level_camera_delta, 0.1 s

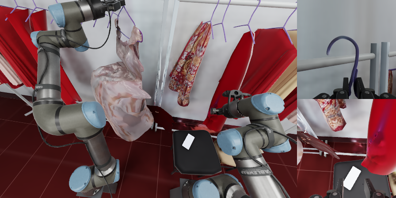R 421 547 384, 4 87 49, 100 1 -9, 35. L -134 105 751, 77 -9 63, 63 -3 -77, 15. Camera 1587, 2 75 66, 100 -3 0

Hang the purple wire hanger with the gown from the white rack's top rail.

R500500500500500500499 L505500508500500500486
